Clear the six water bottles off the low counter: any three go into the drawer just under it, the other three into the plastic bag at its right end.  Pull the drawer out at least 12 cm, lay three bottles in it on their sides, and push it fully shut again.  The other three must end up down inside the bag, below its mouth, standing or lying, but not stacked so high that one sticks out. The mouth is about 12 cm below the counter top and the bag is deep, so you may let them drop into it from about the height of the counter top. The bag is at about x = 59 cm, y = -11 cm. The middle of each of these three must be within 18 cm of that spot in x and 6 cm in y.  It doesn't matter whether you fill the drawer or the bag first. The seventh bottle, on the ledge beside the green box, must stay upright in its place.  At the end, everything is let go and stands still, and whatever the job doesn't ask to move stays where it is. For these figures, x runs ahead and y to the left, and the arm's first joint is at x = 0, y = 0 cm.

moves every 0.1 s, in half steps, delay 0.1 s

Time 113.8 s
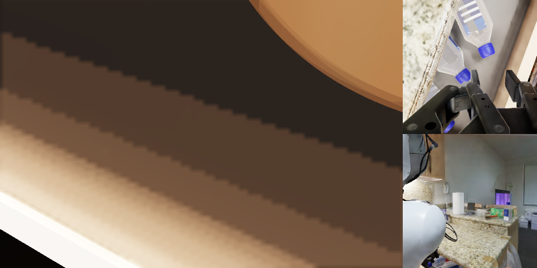C539 R525681424500593536597509476038e591528431

R495482472498530514500
R495484476497528512500
R495486476497524512500
R496488479498522510500
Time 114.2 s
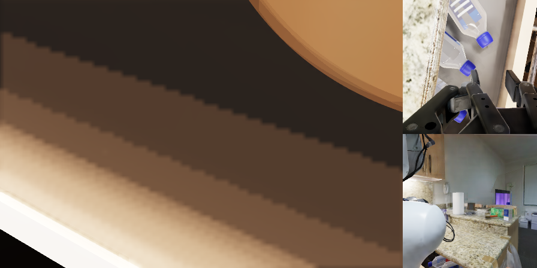C539 R525679420498594534591516463038e594528430

R497490481499518508500
R497490481499518508462
R497490481499518508462
R496490483499518506464
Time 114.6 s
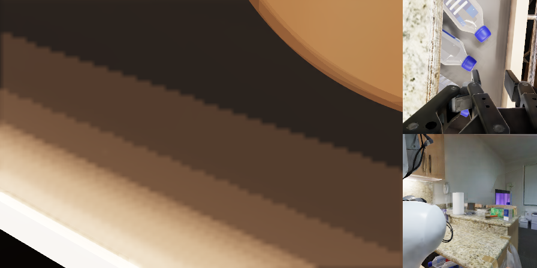C539 R524677417496594534587520455026e596528430

R497492488498512504473
R497496492499508502482
R496498494500504500491
R498498495
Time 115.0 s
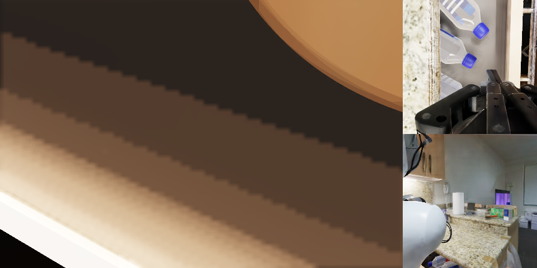C539 R524677416495594534584522451000e597528430

R498498495
R497498497
R495498496
R495498498
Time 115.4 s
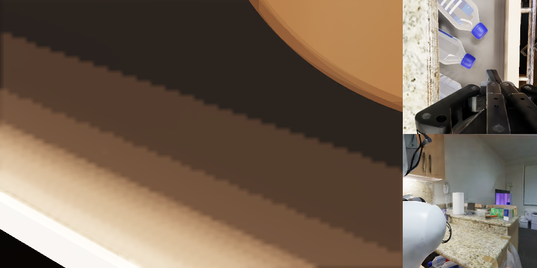C539 R524677416496594534584521450000e597528429

R495500498
R496500500
hold
hold
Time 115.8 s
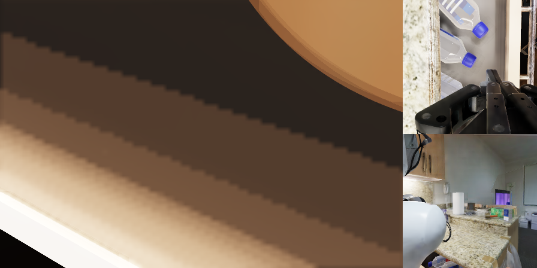C539 R524676416496594534584522450000e597528429

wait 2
R503506488499498502500
R505508478498496504500
R511514450498492510500
R517520427498490514500
R515520430498490514500
R519526423497488516500
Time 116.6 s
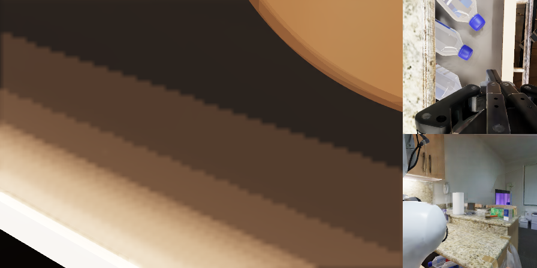C539 R526677408491593535585526453000e597528428

R518530418496486518500
R516528428495486517500
R516540424495484517500
R514548423494484519500
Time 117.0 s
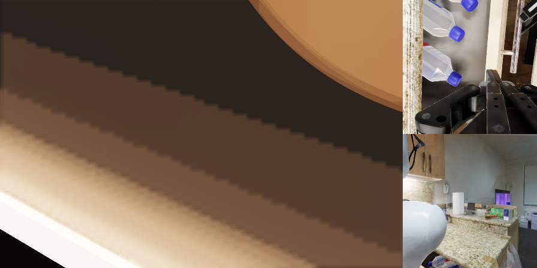C539 R528679399480592534585534459000e594529426

R509566430493482521500
R509582434491482520500
R505598448490482518500
R502608460491482516500
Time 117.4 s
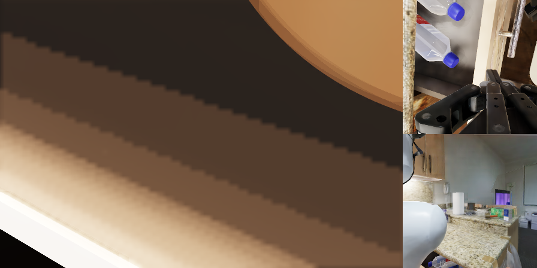C539 R528687391464588531583545467000e584532423

R493600477493486512500
R483588488496488509500
R471564502499492506500
R460544511501494507500
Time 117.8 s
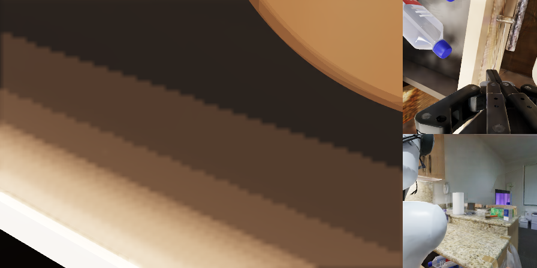C539 R525698390456585528581551471000e571537420

R446532524505496513500
R432524536511496520500
R442520533510498517500
R436526535513498521500
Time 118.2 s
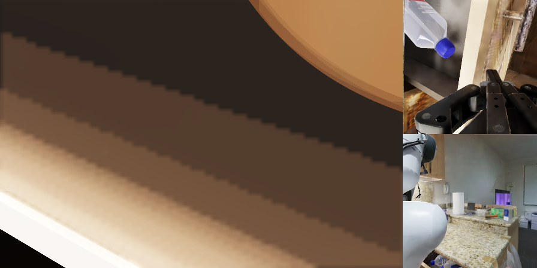C539 R518700393450581530577557473000e565541420

R433532538514496524500
R442532533513496521500
R438542536514496524500
R432548540515496526500
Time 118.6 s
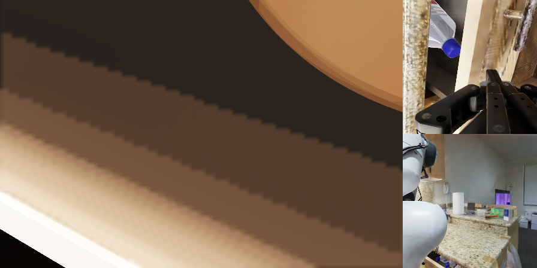C539 R507701399440571537568570478000e559546417

R443548534515496522500
R443552536515498522500
R443552534513498519500
R449548532512496518500
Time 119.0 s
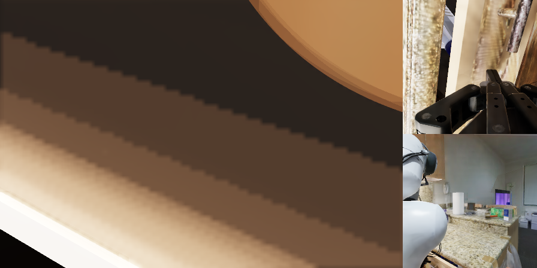C539 R499704404432560542559579484000e553552415

R452546529509496515500
R460542526507496510500
R466536522506496507500
R475530517504496506500
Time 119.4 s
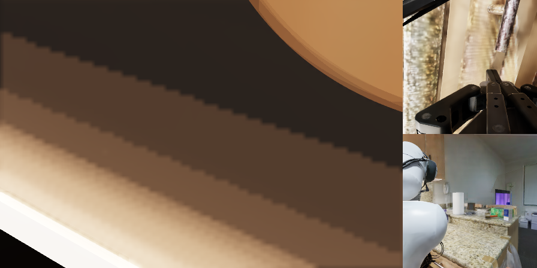C539 R492708408427551545552585488000e547559412

R478526515
R484524512
R484524512
R485522513
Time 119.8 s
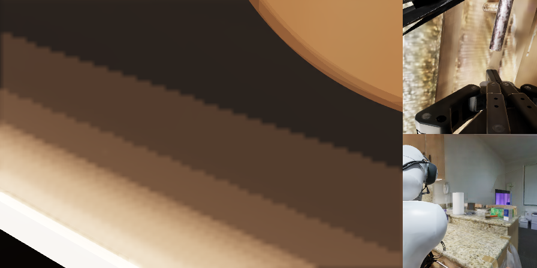C539 R489709410426549546550586489000e546561412

R485522513
R486522511
R490522509499494497500
R492522509499496497500
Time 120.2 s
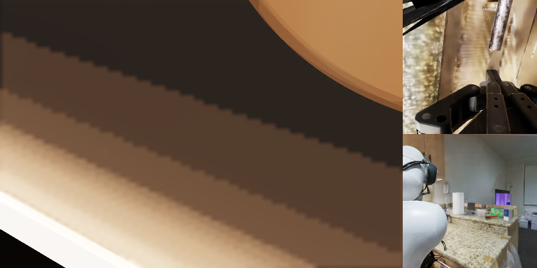C539 R487709411425548546549586489000e545562412

R492522509
R492520509
R492520509
R492520509
R492520509
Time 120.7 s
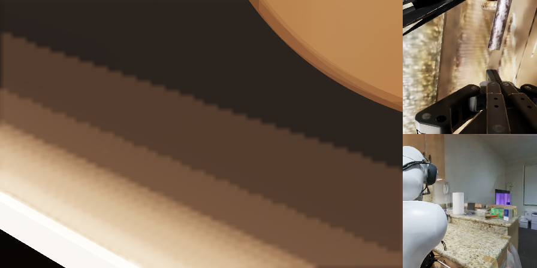C539 R487709411425548545550586490000e545562412

R492516509
R492514509
R492510509
R492510509
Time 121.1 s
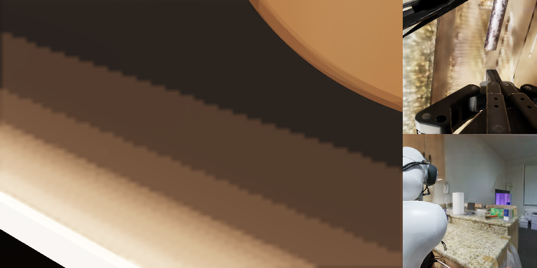C539 R487710411425549544550586490000e545563412

R492508509
R492508509
R492508509
R492508509
R492508509
R492508509
R492508509
R492508509
R499506506497500497500
R508504501498502495500
R529498489493506490500
R552490475490512487500
R572474466486516483500
R587454457483516479500
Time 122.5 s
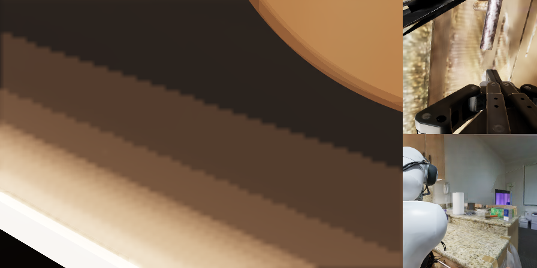C539 R490711409428552547551584485000e546561412

R586428464483516479500
R582406477484514478500
R577392490485514478500
R572384499486514476500
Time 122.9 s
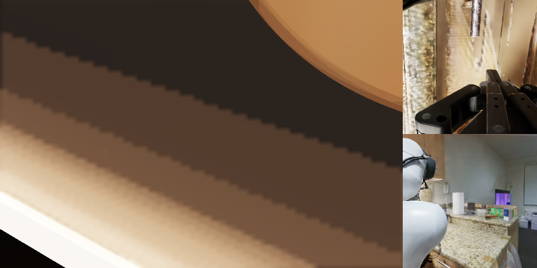C539 R497703403437561548555578472000e553552414

R566398505489510480540
R561414505490506483540
R553444508494502489540
R549468508498500490540
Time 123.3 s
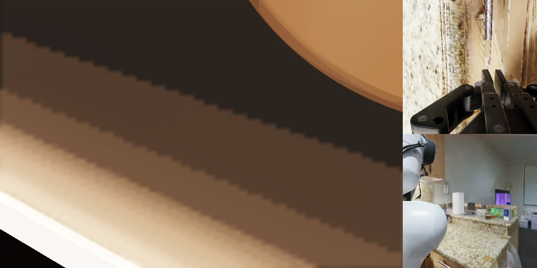C539 R501690402444567548557573464019e563542419

R544486509500498491540
R541496505500498491540
R536498503500496491540
R534496502500496491535
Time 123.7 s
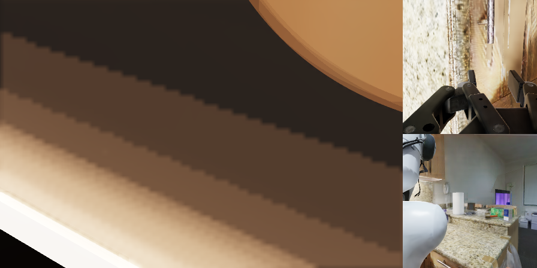C539 R502689403445568548558573463049e567540420

R527492503501496494526
R518490504500498496518
R510492502501498498509
R502494501
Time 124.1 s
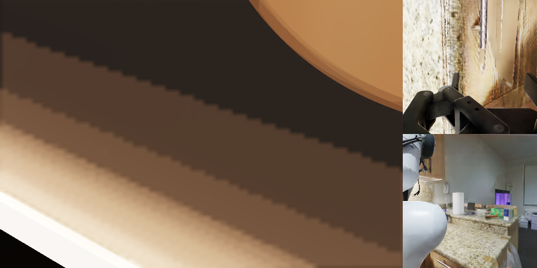C539 R506688403447570548561571464080e569538420

hold
R498504499
R498506499
R498506499
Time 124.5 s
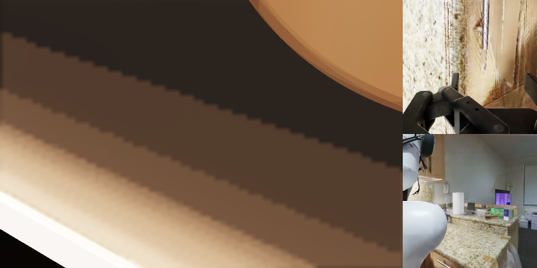C539 R507688404446570548561571465080e570538420

R498506499
R498506499
R498506499
R498506499
R499506497
R499506497
R499504497
R496504498
R495502498
R495500498
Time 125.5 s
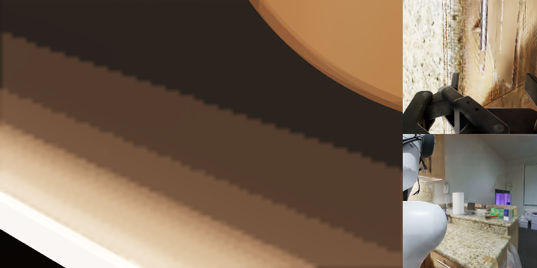C539 R507688403447570548561571465080e569538420

R495500498
hold
hold
hold
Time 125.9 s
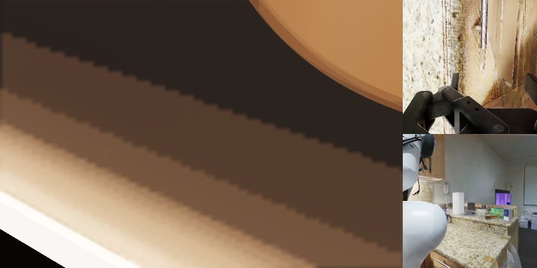C539 R506688403447570547561571464080e569538420

hold
hold
hold
hold
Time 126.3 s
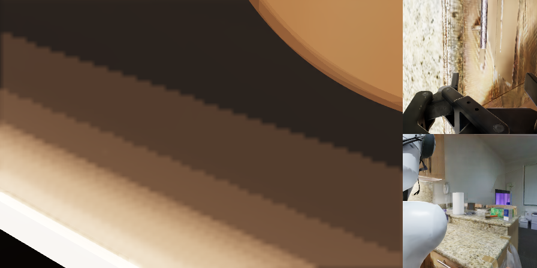C539 R506688403447570547561571464080e569538420

done
